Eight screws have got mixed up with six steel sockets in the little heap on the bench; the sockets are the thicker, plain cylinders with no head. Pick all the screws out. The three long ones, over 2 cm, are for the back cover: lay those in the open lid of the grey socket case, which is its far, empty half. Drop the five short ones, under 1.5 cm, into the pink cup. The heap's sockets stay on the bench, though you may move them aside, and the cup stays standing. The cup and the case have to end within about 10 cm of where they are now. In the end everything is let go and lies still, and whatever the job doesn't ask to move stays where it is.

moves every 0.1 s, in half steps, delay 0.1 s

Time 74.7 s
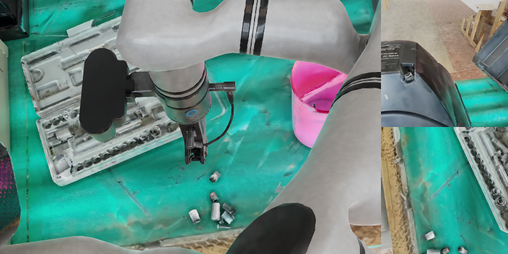C566 R481683319499600500504500600006e534605310 L382623378504557582600500494062e378624291

R594428534501532498500
R601436538501530496500
R611462541499530496500
R615484545499532497500
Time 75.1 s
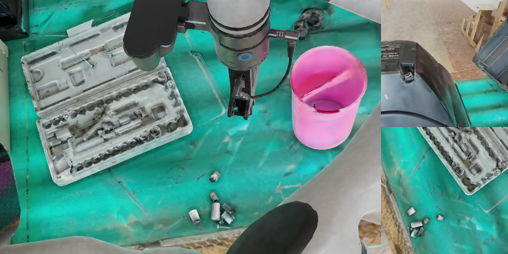C566 R499668327499600500525500597006e546596305 L382623378504557582600500494062e378624291

R607504538501530498500
R594514534501528498500
R572514525498522499500
R555510519500516500500
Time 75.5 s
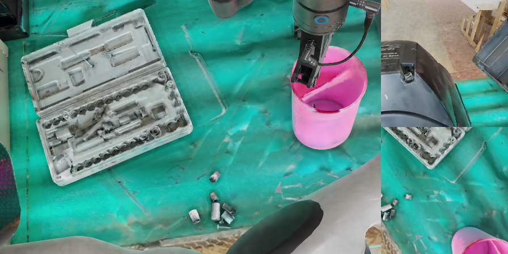C566 R519669335500600500543500590006e554593298 L382623378504557582600500494062e378624291

R528506510501508498500
R514502503e501508498
hold
R503502497
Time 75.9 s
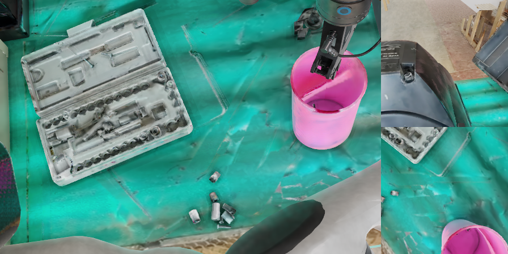C566 R524670338500600500548500588006e556594296 L382623378504557582600500494062e378624291

R503502497
R503502497
R503502497
hold
hold
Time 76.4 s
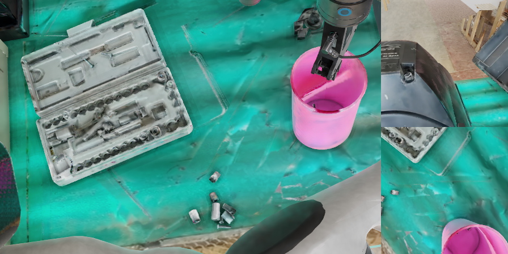C566 R524670337500600500548500588006e556594296 L382623378504557582600500494062e378624291

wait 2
R500500500500500500522
R500500500500500500522
R478488477500506500515
R456478457500514500500
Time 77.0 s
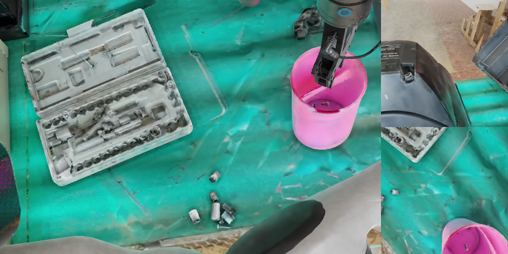C566 R523670336501600500549500587026e556594296 L382623378504557582600500494062e378624291

R435470437499528502500
R425466424502540501500
R418478415502540501500
R418492415500540500500
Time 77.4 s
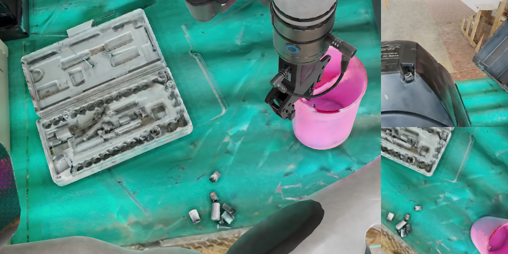C566 R510664322501600500571499571027e553595298 L382623378504557582600500494062e378624291

R421526423499540502500
R424554433499540502500
R430580447499542502500e447560517
R434594459501544503500e449572501
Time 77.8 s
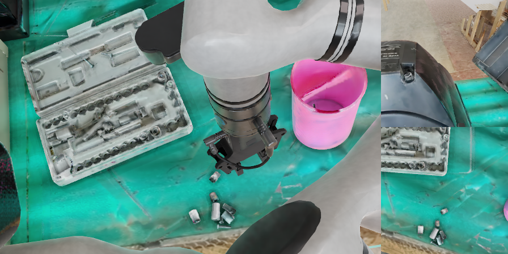C566 R495672306501600499591499541027e544604304 L382623378504557582600500494062e378624291

R445596453501542503500
R452596438499540504500
R472586437499536504500
R487578440499532502500
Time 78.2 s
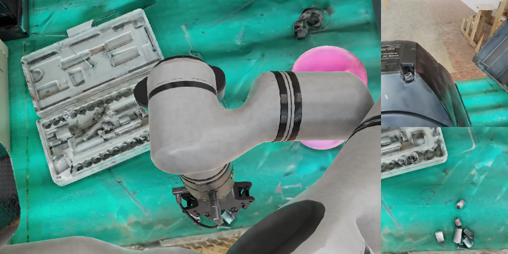C566 R486692296501600500599499510027e536619300 L382623378504557582600500494062e378624291

R493564466499526502500
R491552488499522502500
R496528499500512500500
R496508499
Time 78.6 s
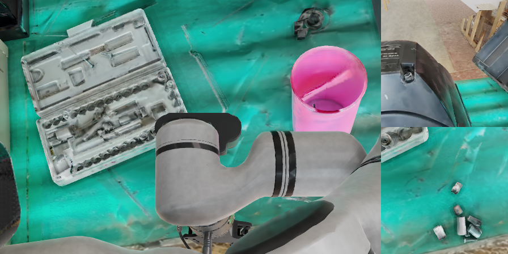C566 R485704290501600500600499492027e536628291 L382623378504557582600500494062e378624291

Re501506492
Re503504492
hold
hold
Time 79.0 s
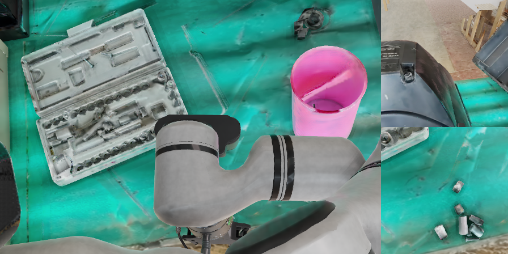C566 R485705290500600500600500492027e536628290 L382623378504557582600500494062e378624291

hold
R502502507
R502504513
R502504518
R502502518
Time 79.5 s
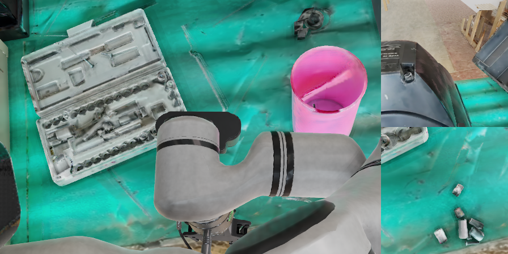C566 R485705291500600499600500492027e536628290 L382623378504557582600500494062e378624291

R502502518
R502504518
R501508515
R501510515
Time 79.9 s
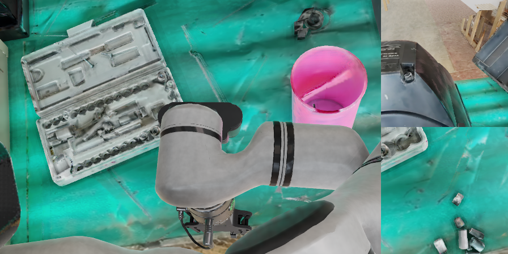C566 R485706295500600500600500492027e537627291 L382623378504557582600500494062e378624291

R499512508
R499514504
R500516500
R498516499
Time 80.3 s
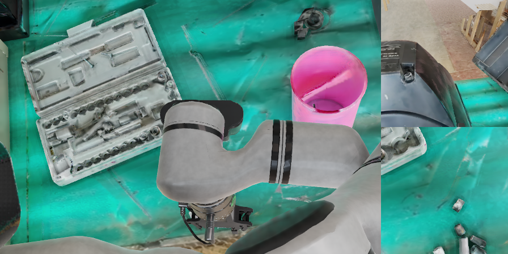C566 R485709296501600500600499492027e537627291 L382623378504557582600500494062e378624291

R498510499
R498510499
R498514499
R499510497
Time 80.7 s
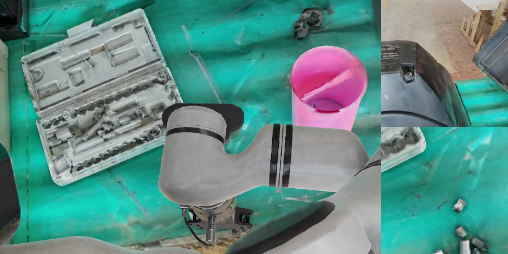C566 R486712296501600500600499492027e537628290 L382623378504557582600500494062e378624291

R496508499
R498510499
R498508499
R498504499
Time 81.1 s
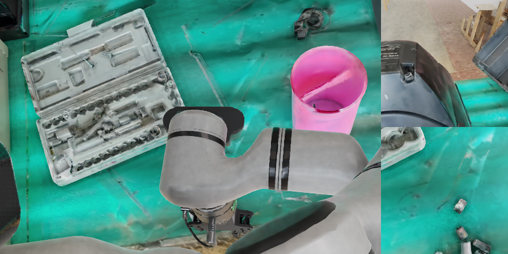C566 R486713296501600500600499492027e537628289 L382623378504557582600500494062e378624291

R498502499499500502487
R498502499499500502487
R501500498500500500493
R500500500500500500494
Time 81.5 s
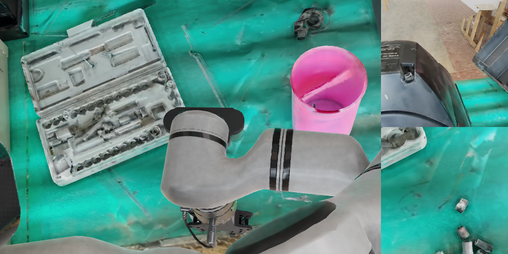C566 R485714296500600500600500492021e537628289 L382623378504557582600500494062e378624291

R500500500500500500494
R498500499500500500494
R498500499500500500504
R500468500
R499438502502498501500
R488424534510488501500
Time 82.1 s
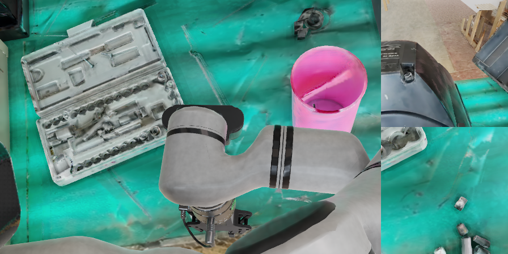C566 R485709296499600499600501492021e537627291 L382623378504557582600500494062e378624291

R477422560515482501500
R461444586518480502500
R454466598518480502500e464482540
R449480607518482504500e465486534
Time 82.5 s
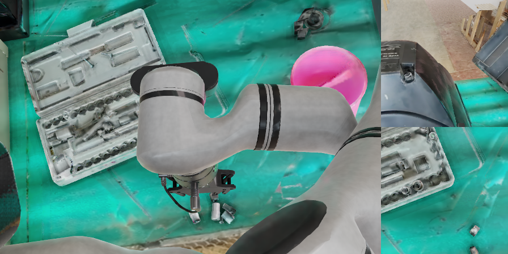C566 R479696309498600509600502505021e532622299 L382623378504557582600500494062e378624291

R444486603518482504500
R444488605518482504500
R441490606518480504500
R443494607518482504500
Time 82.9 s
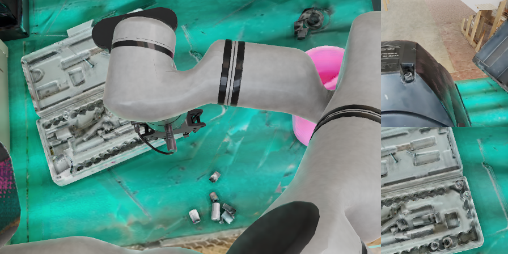C566 R468694331493598521598503519021e525618306 L382623378504557582600500494062e378624291

R441494606517482506500
R442496604517480506500
R442498604518482504500e455496512
R442506603518482504500e449502507
